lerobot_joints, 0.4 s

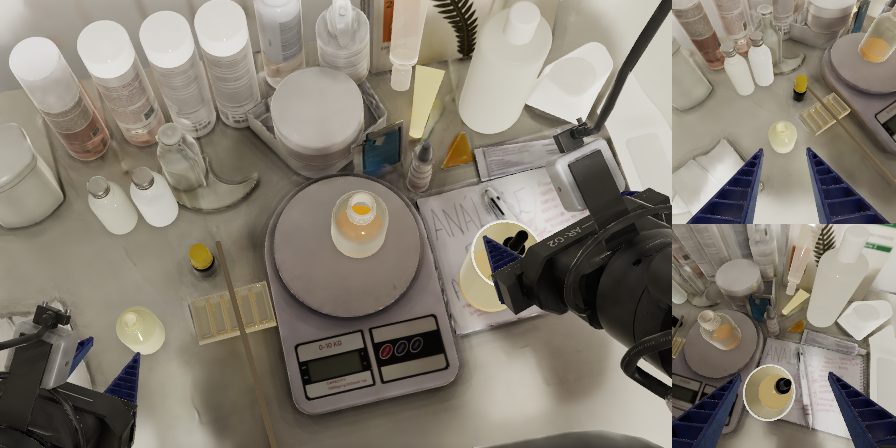R joints 5 -46 7 -142 -30 69 -70, 355 -220 165, 67 23 -71, 32 -95 0, 89. L joints 13 54 -26 -135 12 40 62, 317 170 101, 67 -37 -64, -47 -88 1, 45. Camera 142 -5 885, 31 -6 -95, -18 -98 0
{"right_j1.pos": 4.9, "right_j2.pos": -45.5, "right_j3.pos": 7.1, "right_j4.pos": -142.4, "right_j5.pos": -30.2, "right_j6.pos": 69.3, "right_j7.pos": -69.7, "right_grip.pos": 86, "left_j1.pos": 12.7, "left_j2.pos": 54.0, "left_j3.pos": -25.6, "left_j4.pos": -135.0, "left_j5.pos": 11.8, "left_j6.pos": 40.0, "left_j7.pos": 62.5, "left_grip.pos": 43}

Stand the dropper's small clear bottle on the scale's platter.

{"right_j1.pos": 4.9, "right_j2.pos": -45.5, "right_j3.pos": 7.1, "right_j4.pos": -142.4, "right_j5.pos": -30.2, "right_j6.pos": 69.3, "right_j7.pos": -69.7, "right_grip.pos": 87, "left_j1.pos": 8.2, "left_j2.pos": 50.6, "left_j3.pos": -28.2, "left_j4.pos": -129.5, "left_j5.pos": 11.6, "left_j6.pos": 39.6, "left_j7.pos": 63.6, "left_grip.pos": 43}
